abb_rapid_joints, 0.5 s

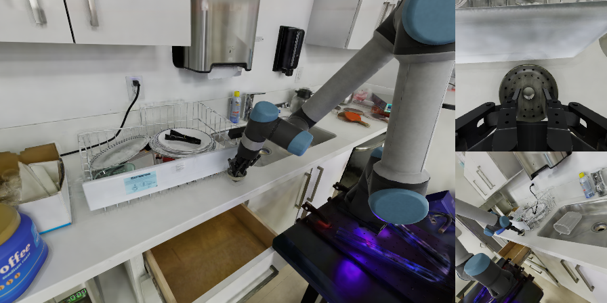R joints -154 -78 136 -164 -101 31, 373 283 61, 32 -5 -95, -11 -99 1, 27. Camera -134 773 538, 67 -56 -49, -61 -79 8
MoveAbsJ [-153.8,-77.8,135.8,-163.8,-100.5,31.0], vmax, fine, tool0;
g_MoveTo 27.3;

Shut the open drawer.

MoveAbsJ [-148.6,-87.5,138.0,-160.6,-104.1,33.2], vmax, fine, tool0;
